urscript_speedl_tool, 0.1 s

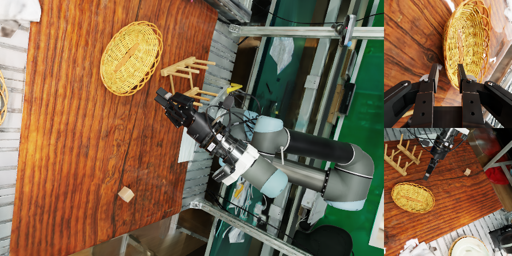R 467 485 -176, -27 79 55, -36 -61 70, 30. Camera 578, 72 58 -37, 63 -78 0

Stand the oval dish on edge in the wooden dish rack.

speedl(in_tool([-0.001, 0.002, -0.005, 0.00, 0.00, 0.00]), a=5)
rq_move(167)
